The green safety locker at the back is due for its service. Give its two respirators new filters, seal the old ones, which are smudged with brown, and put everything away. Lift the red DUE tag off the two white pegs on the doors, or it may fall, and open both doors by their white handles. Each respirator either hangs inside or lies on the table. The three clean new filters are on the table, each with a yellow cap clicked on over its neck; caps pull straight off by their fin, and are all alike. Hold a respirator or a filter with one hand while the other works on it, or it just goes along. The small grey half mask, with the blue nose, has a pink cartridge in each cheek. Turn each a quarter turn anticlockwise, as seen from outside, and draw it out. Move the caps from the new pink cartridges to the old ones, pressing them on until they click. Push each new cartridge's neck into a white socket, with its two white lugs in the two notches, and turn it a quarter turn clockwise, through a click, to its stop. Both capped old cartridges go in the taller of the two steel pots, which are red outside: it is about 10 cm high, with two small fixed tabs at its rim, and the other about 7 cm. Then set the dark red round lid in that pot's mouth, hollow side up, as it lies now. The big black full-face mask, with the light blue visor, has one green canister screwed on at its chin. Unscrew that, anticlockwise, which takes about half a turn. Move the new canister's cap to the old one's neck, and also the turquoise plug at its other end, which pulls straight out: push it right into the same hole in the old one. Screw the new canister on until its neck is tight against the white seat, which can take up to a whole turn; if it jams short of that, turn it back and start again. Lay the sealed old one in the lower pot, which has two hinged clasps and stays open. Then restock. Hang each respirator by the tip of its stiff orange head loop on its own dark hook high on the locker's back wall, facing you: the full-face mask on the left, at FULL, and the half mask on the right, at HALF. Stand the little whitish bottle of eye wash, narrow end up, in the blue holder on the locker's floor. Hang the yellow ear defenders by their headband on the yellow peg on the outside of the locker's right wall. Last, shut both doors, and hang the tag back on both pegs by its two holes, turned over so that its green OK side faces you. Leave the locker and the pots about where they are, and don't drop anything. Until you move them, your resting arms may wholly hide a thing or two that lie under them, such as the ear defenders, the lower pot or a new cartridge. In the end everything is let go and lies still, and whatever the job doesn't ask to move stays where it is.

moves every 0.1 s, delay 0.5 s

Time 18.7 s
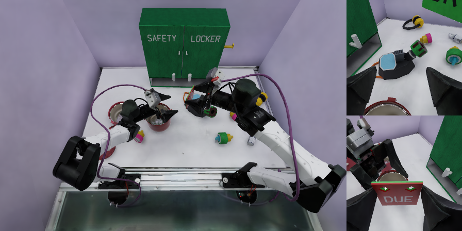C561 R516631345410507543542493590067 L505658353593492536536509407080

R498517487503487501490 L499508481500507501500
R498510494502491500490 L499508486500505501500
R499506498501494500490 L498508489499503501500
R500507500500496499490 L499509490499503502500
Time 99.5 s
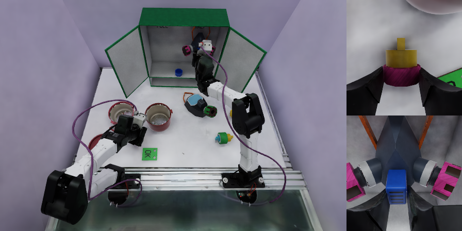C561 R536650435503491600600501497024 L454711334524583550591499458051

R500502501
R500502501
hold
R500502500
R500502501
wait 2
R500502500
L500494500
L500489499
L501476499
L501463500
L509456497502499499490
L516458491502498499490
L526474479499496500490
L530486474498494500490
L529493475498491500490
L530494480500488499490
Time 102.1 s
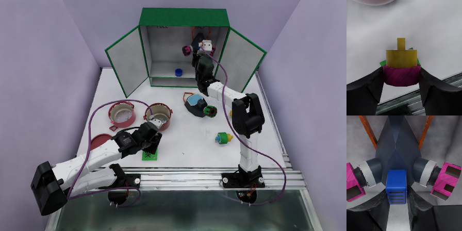C561 R536650435503491600600501497024 L475699320523586546590499457051

L532492503504488497490
L540493502505488498490
L532494501504491498490
L530494505504490498490
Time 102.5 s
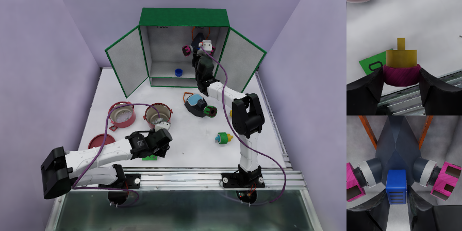C561 R536650435503491600600501497024 L486700316520586547593499464051

L531492509504489498490
L541492511505489499490
L545494512504490499490
L542495513504490500490
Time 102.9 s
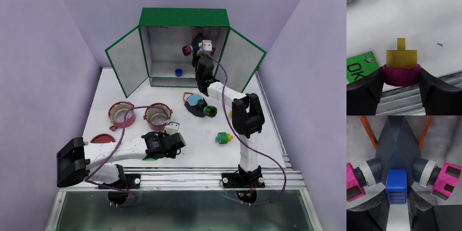C561 R536650435503491600600501497024 L497701315517586548595498470051

L534494514504491500490
L531493518504491500490
L529494520504491501490
L519493517504493501490
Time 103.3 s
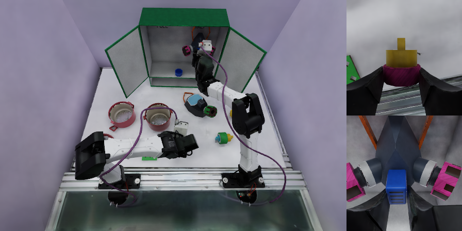C561 R536650435503491600600501497024 L509701316514586550597497478051

L514498517504494502490
L508501515504495502490
L508505514504495502490
L505509513504496501490
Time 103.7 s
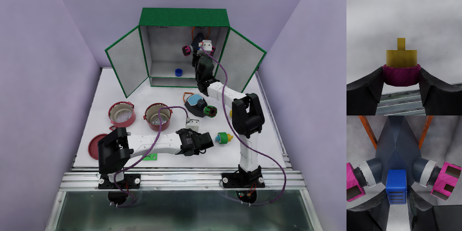C561 R536650435503491600600501497024 L522702319511585551599496484051

L500508512504496501490
L500505512504497500490
L500504511505497499490
L498506510504497500490
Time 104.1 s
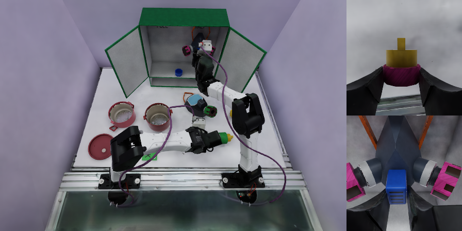C561 R536650435503491600600501497024 L529703321509585551599497488051

L497506509504497500490
L496507508504497501490
L495508508504497501490
L495507508504498501490
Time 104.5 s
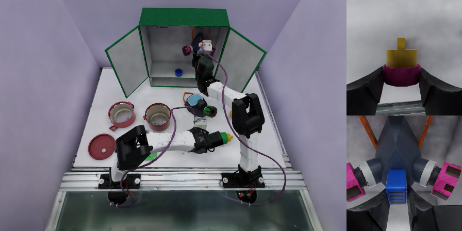C561 R536650435503491600600501497024 L530707322508586551599498489051

L495505508504498501490
L495502508504498501490
L496500509504498501490
L495500508504498501490
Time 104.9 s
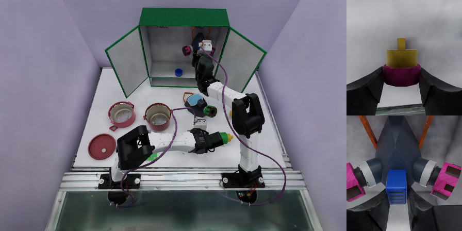C561 R536650435503491600600501497024 L531709322508586551599497489051

L494500508504498502490
L494501507503498502490
L495500506503498502490
L496500503
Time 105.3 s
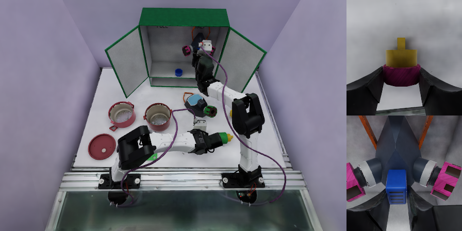C561 R536650435503491600600501497024 L531711322509585551599496489051

L498500501
hold
hold
L500500498
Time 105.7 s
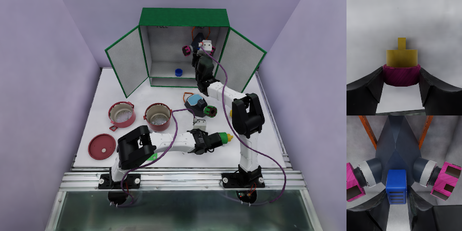C561 R536650435503491600600501497024 L530711324508584553599497490051

L500500498
hold
hold
L500502499
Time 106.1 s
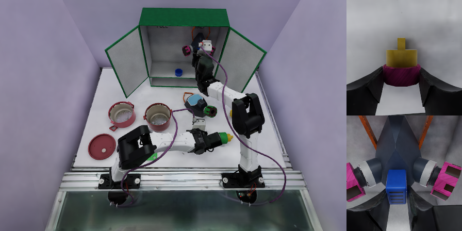C561 R536650435503491600600501497024 L530711325506583555600498491051

L500504499
L500504499
L499503499
L500503499
L500503499
L500503499
L499503500
L499503500
L499503499
L500503499
L500503499
L499503500
L500503499
R500501495 L500503499
R500502489 L500503499
R499502479 L499503500
R498494469 L499503500
R498480463505500503490 L499503500
R498467461508500504490 L500503499
R500462462510501505490 L500503499
R502466463510501505490 L500503499
R503474470508502504490 L499503499
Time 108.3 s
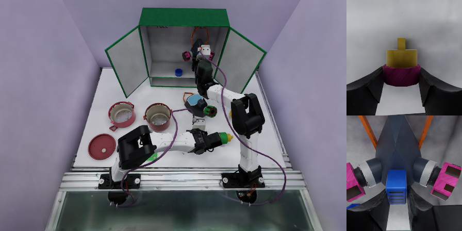C561 R536659432503497600600498497024 L530711325506583555600498492051

R503482476506502503490 L499503499
R502484486505502503490 L499503499499500500530
R502486493504501502490 L500503499499500500530
R502485497504501502490 L500503499499500500528
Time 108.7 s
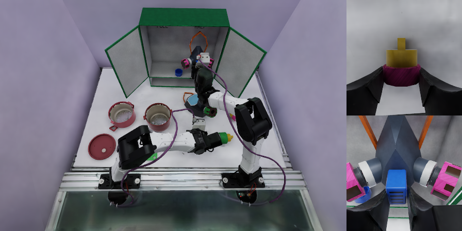C561 R535659420501498600600498499024 L530711325506583555600498492051

R502484498504501502490 L503497500
R502485498504500502490 L504492501500500497500
R502485498504500502490 L505491501500500497500
R501486498504500502490 L505491500500501497500
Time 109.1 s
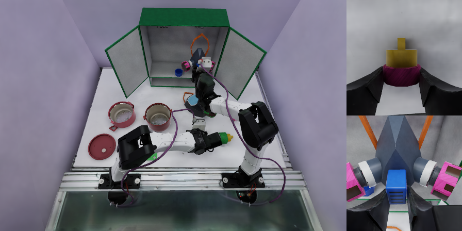C561 R535657413502495600600499498024 L529712325506583555600499492065

R500491492502497501490 L505487496500501497500
R497498487499494500490 L505482492500501497500
R493508474494488499490 L504470486501501497500
R486514465491481498490 L502460480
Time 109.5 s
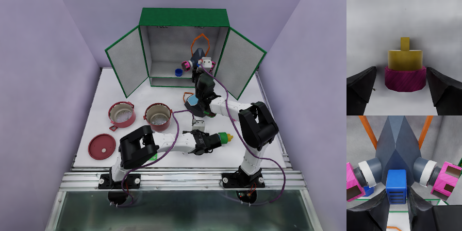C561 R535657413502494600600500498024 L528714325504584554600501492080

R480521456487474498490 L498448482504502498500
R474526451484470498490 L493442487507503500500
R472532449482468498490 L481437506514505503500
R471537448480468497490 L472435522521507505500
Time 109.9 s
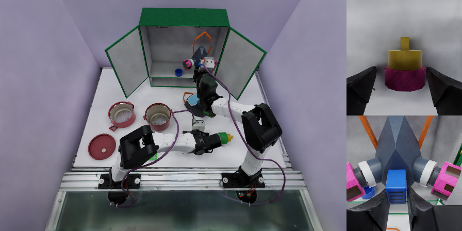C561 R537653410502491600600501498024 L528713324504584554600500492080

R471542446479468497490 L465434535528511507500
R472544445478468496490 L460434543532513509500
R474544445478468496490 L459439548536516511495
R475542445479469497490 L463441554538516511495
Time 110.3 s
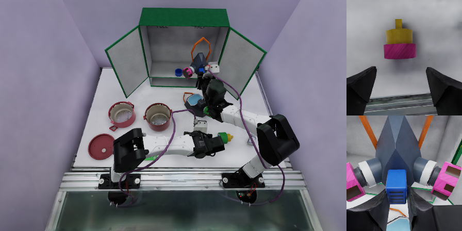C561 R535652397483497599599500517024 L530701319509582556599497489080

R478537453481474497490 L467447554539516510495
R482534461483478498490 L472449552539516509500
R487529475486485498490 L482456543533514506500
R490526484488490498490 L490461535528511504500
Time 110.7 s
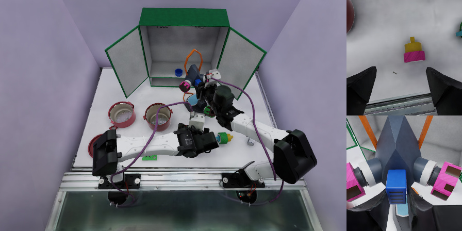C561 R530657381457509590590501543024 L521682325515569571598501478080

R494523490490494499490 L501468523520508502500
R496520494491496499490 L505479513513506501500
R496518495492497499490 L506486507507504500500
R497517497492498499490 L505491504504503499500
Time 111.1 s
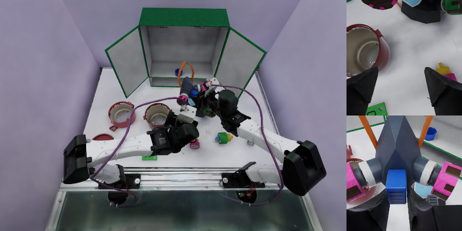C561 R525661368439519577579505562024 L509670339523545586592518466075

R497516497493498499490 L503494503503502499500
R497515497493498499490 L503496502
R497513499495499499490 L502497502
R498511501496499499490 L501498501
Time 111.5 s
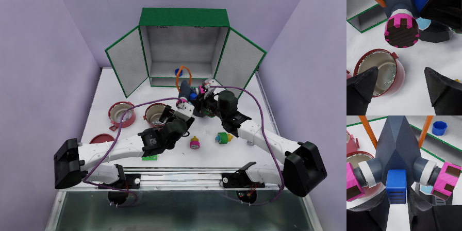C561 R524663366435522573575507565024 L507663346528530591589528464075

R499508502
R500503501
R500498501
R500495501
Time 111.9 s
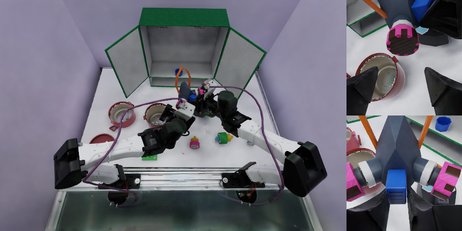C561 R524665365434525571574509566024 L508662346529528592589528463075

R500495502
R500495502
R500495501
R499495501
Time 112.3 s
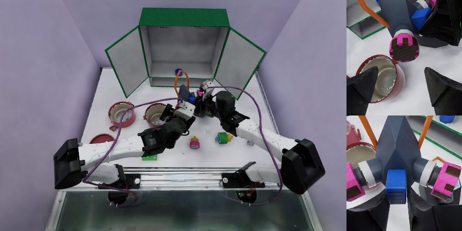C561 R523669365434529569574511567024 L508661347530527592589528463075

R499495501
R500495501
R500495502
R500495501
R499495501
R499495501
R500495501
R500496501
R500496501
R500496501 L501501501
R500496501 L502503502499500500500
R500496501 L503505505499500499500
R499497501 L505506509499500498500
R500497501 L508508513
R500497501 L511509516
R500498501 L513509517
L513505517
L512500514501501497500
L512496513502501497500
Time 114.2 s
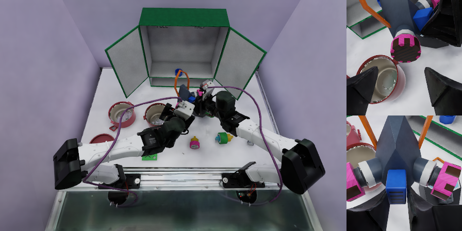C561 R523668365434528569574511567024 L508661348529527592589528463075

L513494512502501497500
L513494513502501497500
L512493512502501498500
L512492512502502498500
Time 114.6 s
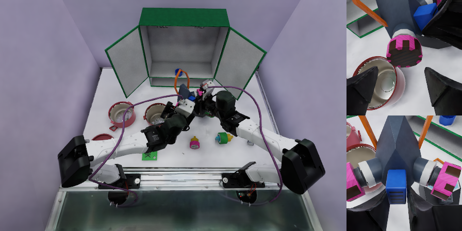C561 R523668365433527569574510567024 L508666352528529591589527464075

L512492512502502497500
L511491510502502497500
L511492508502501497500
L510491506502501498500
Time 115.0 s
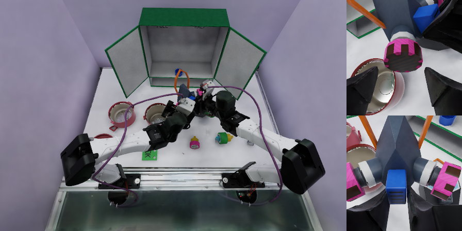C561 R523668365433527569574510567024 L509667355528529591589527464075

L510491505503501498500
L510491505502501498500
L510491505502501498500
L508493504
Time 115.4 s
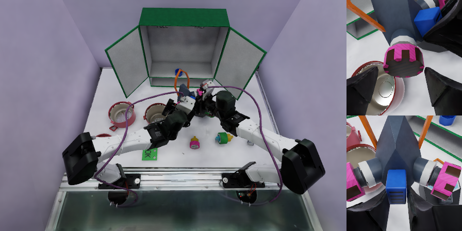C561 R523668365433527569574510567024 L510668356529530591589527463075

L505495502
L502498501
hold
hold
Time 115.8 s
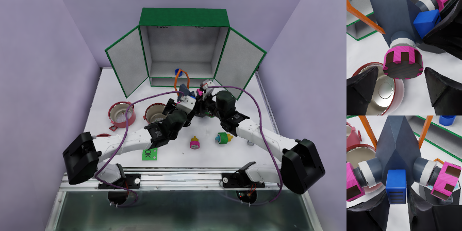C561 R523668365433527569574510567024 L510667357529529591589526463075

hold
hold
hold
L500500500500500500460
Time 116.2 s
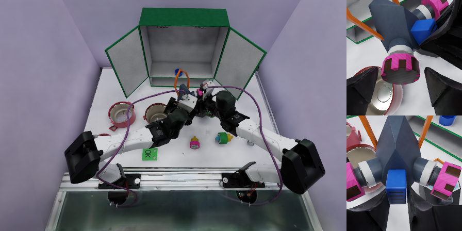C561 R523668365433527569574510567024 L512665358530527591589526463075

L500500500500500500460
L500500500500500500460
L500501499500500500460
L500500499500500500460
L500500499500500500460
hold
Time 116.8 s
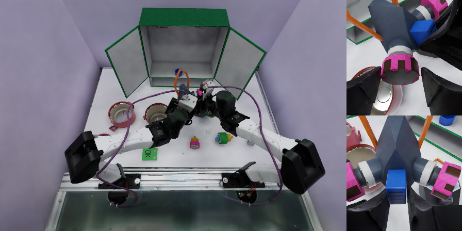C561 R523668365433527569574510567024 L512665358530527592589526463057

hold
hold
hold
L500501500498499495490
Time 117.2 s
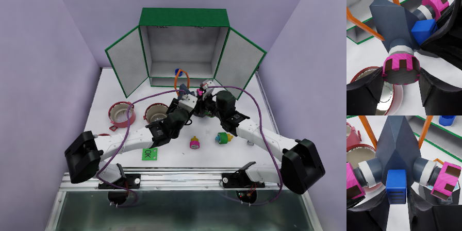C561 R523668365434527570574510567024 L512665358529527592589526464051

L500500500497497490490
L500500500494495479490
L501500499491493471490
L501500499489491464490
L500500498488490460490
L500500497488490458490
R499500498 L499500496487489456490
R499500498 L500500496487489456490
L500500497487489456490
